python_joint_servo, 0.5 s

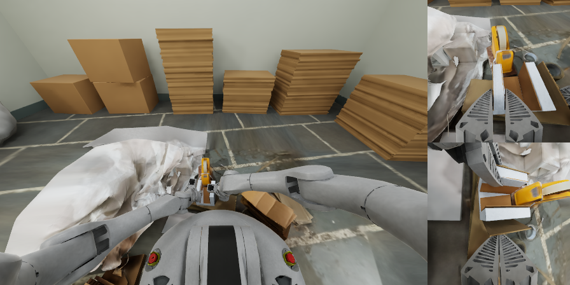R joints 2 -15 -101 -72 31 -53 1, 513 -19 148, 39 6 -92, 92 -13 38, 0. L joints 32 35 59 -81 -65 19 31, 536 138 144, 60 -10 -79, -15 -99 1, 32. Base. Camera 44 25 976, 78 0 -63, 0 -100 0
right.servo_j([0.031, -0.263, -1.756, -1.254, 0.548, -0.917, 0.012])
right.gripper.move(0.000)
left.servo_j([0.565, 0.606, 1.029, -1.407, -1.127, 0.333, 0.548])
left.gripper.move(0.032)
base.move(0.000, 0.000, 0.000)

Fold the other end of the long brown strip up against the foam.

right.servo_j([0.011, -0.254, -1.727, -1.239, 0.519, -0.907, 0.032])
left.servo_j([0.565, 0.604, 1.031, -1.407, -1.127, 0.334, 0.546])
left.gripper.move(0.026)
